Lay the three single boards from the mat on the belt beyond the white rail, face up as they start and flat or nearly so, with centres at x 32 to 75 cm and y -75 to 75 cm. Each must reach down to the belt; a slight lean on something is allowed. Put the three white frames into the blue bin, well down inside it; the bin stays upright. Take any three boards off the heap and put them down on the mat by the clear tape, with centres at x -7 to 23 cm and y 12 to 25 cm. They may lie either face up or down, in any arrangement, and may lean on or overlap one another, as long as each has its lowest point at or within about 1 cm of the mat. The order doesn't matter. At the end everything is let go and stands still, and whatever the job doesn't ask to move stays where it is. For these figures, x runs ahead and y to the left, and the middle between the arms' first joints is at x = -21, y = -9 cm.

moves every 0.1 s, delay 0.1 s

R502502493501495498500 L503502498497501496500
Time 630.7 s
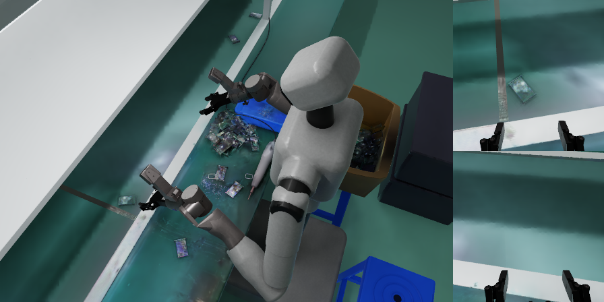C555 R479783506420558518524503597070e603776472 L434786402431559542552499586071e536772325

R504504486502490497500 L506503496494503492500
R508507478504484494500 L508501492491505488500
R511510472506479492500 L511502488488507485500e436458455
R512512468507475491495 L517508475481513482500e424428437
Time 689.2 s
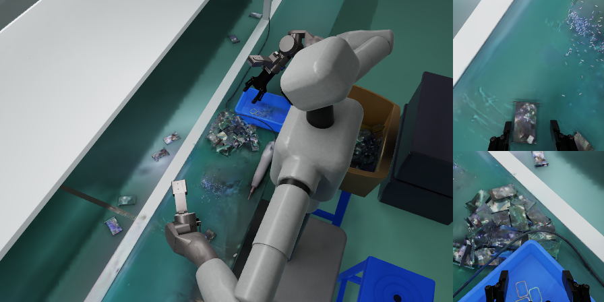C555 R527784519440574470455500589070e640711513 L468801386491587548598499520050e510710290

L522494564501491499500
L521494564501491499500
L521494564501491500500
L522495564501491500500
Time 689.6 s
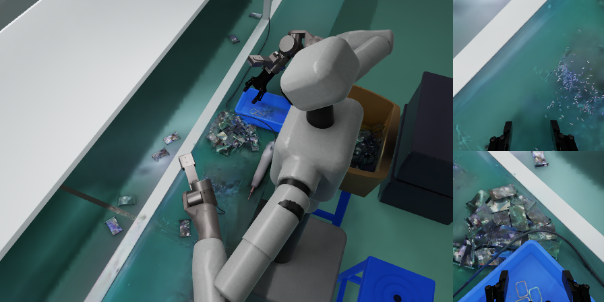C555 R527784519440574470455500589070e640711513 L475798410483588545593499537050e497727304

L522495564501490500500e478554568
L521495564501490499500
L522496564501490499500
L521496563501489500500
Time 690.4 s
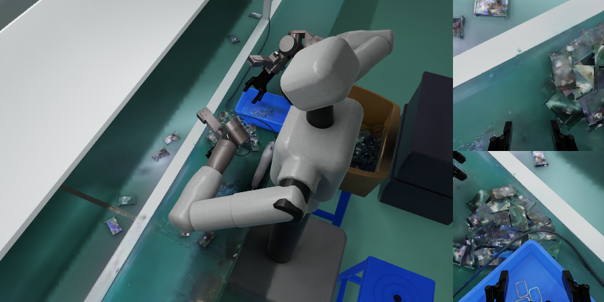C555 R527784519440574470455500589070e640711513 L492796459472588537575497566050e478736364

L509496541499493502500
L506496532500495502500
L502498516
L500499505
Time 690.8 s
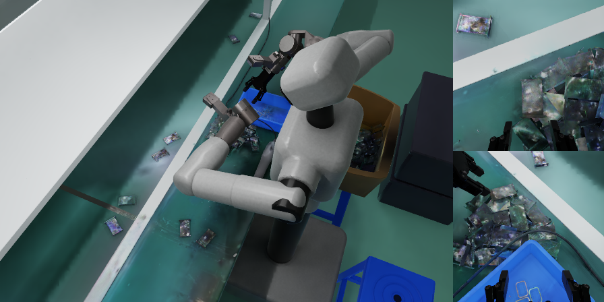C555 R527784519440574470455500589070e640711513 L496795475466588534569499572050e481727385

L498500500
hold
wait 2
L496506503
L493514507
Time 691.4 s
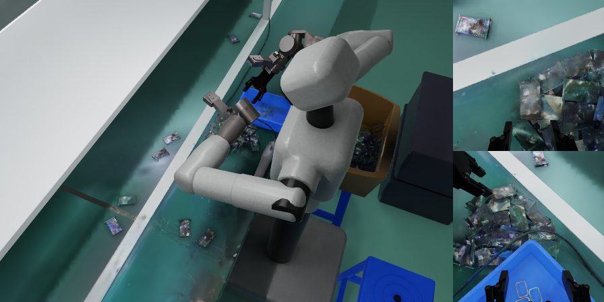C555 R527784519440574470455500589070e640711513 L496795475466588534569499573050e482727386

L491520508500499500500
L491522509
L493518507e504502506
L495514504e503501505
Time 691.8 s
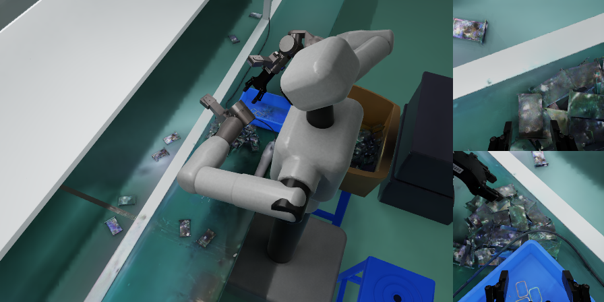C555 R527784519440574470455500589070e640711513 L492803479466588534568499573050e483729388

L496507502500499500460
L498502501500499500460
L501500501500500500464
L501500500500500500468
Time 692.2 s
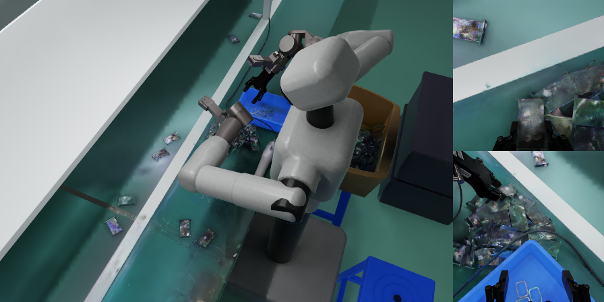C555 R527784519440574470455500589070e640711513 L491805480465588533567499574033e484729389

L500500500500500500468
L500500500500500500468
L501492500
L500483500
L499477501
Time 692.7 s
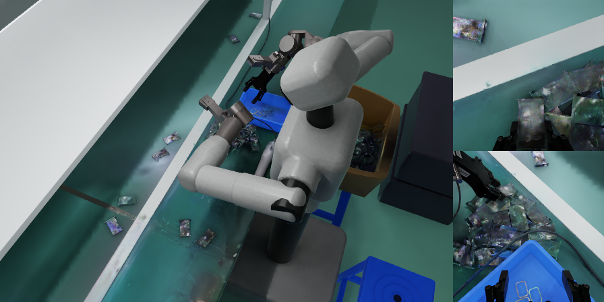C555 R527784519440574470455500589070e640711513 L491803480466588533567499574033e484729389

L499476501
L500486501
L499495501
hold
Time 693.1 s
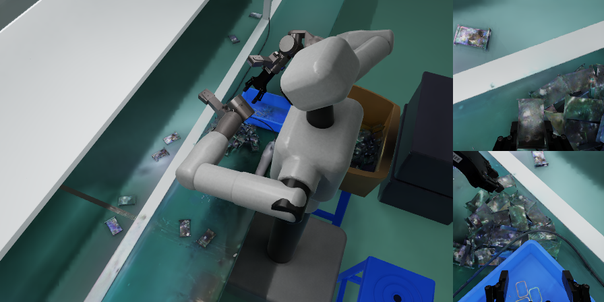C555 R527784519440574470455500589070e640711513 L491797480465588533567499574033e482726388

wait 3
L495500490
L491500480
L484501467
L481502458500499501490
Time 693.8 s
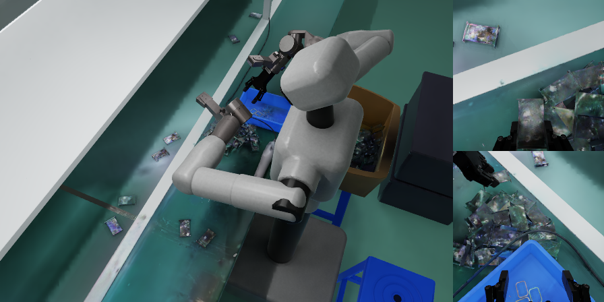C555 R527784519440574470455500589070e640711513 L489797474466588533568499574033e480725382

L476503449
L476503445500499500490
L474503443500498500490
L475503444e494484442
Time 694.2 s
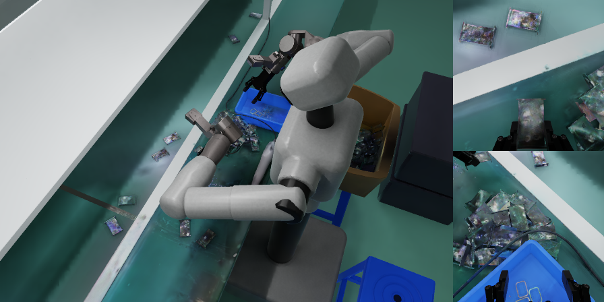C555 R527784519440574470455500589070e640711513 L479798454464588533566499575033e474723362

L475503444500499501490e499483441
L474501443
L475503442500498500490
L474503443
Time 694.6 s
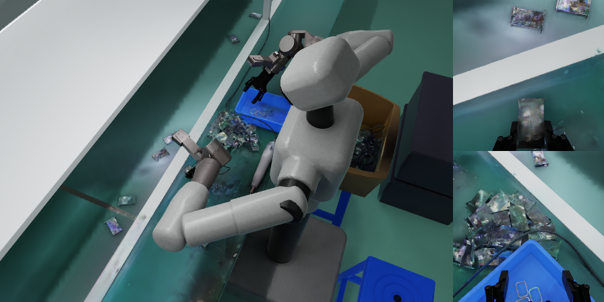C555 R527784519440574470455500589070e640711513 L469799431463587533566499576033e474717338

L475503442
L475503442500498501490
L474503442500497501490
L475503442
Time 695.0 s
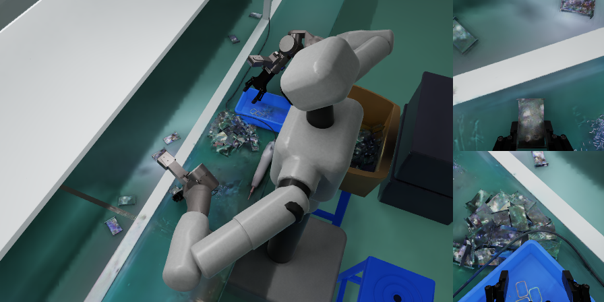C555 R527784519440574470455500589070e640711513 L458800408462587533565499576033e484713314

L475503443e539497457
L475505444500497500490e539498463
L482517459500496500490
L489527474
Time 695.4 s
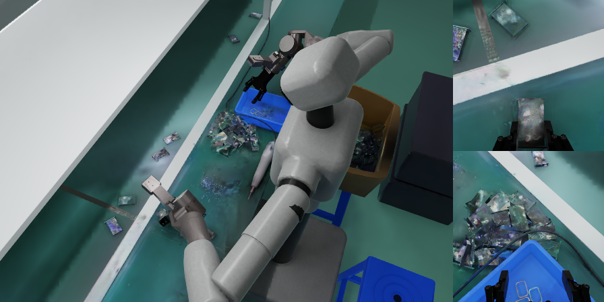C555 R527784519440574470455500589070e640711513 L448802387461586532563499578033e497711299

L498527488
L500522494
L501512500500500499518
L501505500499500499518
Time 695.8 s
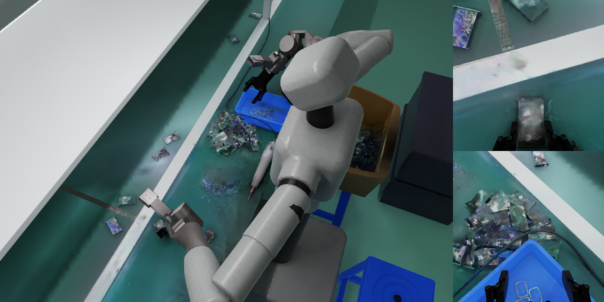C555 R527784519440574470455500589070e640711513 L446810383461586532562499579034e498712298

L500501500500500500515
hold
hold
hold
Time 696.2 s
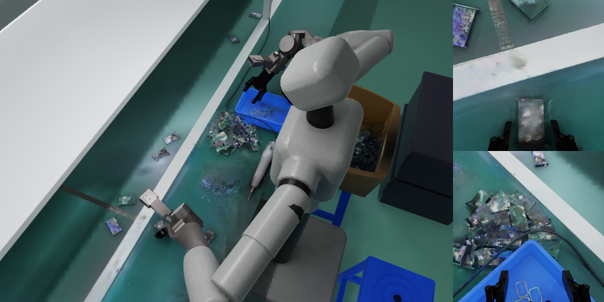C555 R527784519440574470455500589070e640711513 L447811383461587532562499579050e498712298

hold
L500491500
L500481500
L498468501500500501514
L498461501500500501514
L497464502501500501515
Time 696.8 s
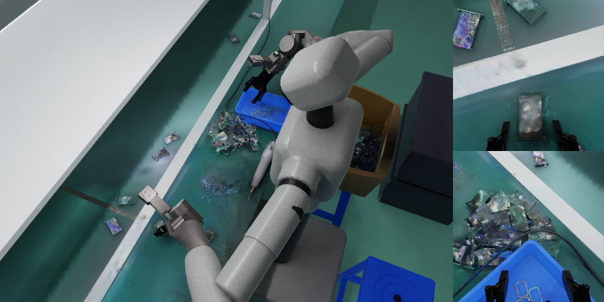C555 R527784519440574470455500589070e640711513 L447803382462587531562499578058e500710296

L497470502501500501509
L498484501500500501505
L497493501
hold
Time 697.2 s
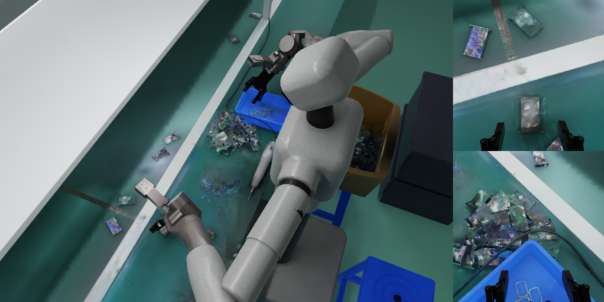C555 R527784519440574470455500589070e640711513 L447794383461587531562499578070e503708294

hold
hold
hold
hold
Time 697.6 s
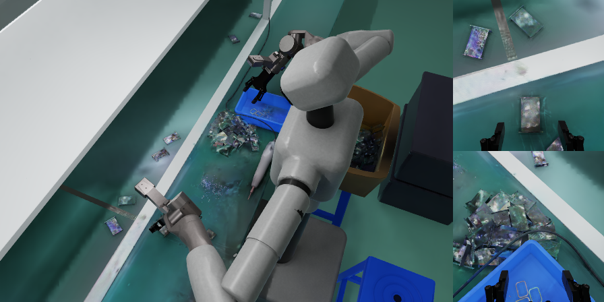C555 R527784519440574470455500589070e640711513 L447794383461587531562500578070e503708294

hold
hold
hold
hold
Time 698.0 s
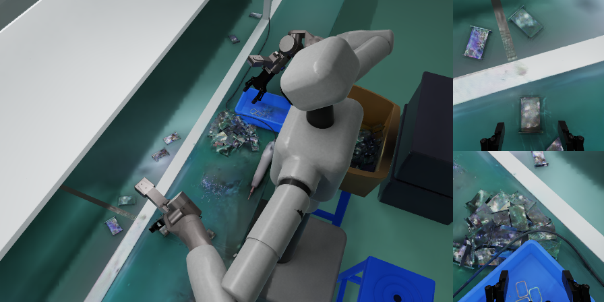C555 R527784519440574470455500589070e640711513 L447793383461587531562500578070e503708294

hold
hold
hold
hold
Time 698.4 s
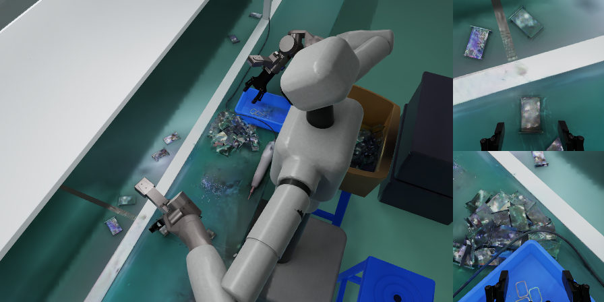C555 R527784519440574470455500589070e640711513 L447793383461587531562500578070e503708294

done
